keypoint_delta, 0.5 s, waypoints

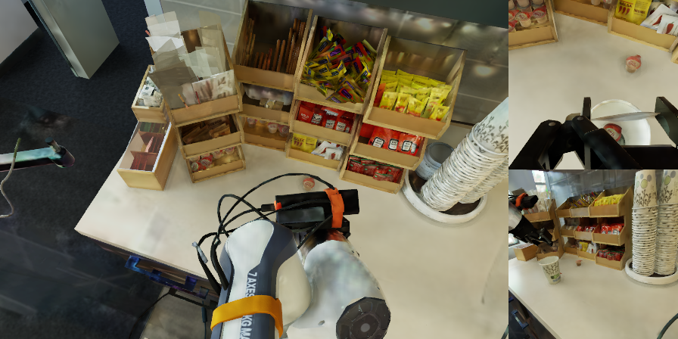R 99 652 281, -7 71 70, 100 0 10, 64. Camera 841, -1 86 52, 100 1 0

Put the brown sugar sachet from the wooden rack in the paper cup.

R499525502518499501480499498
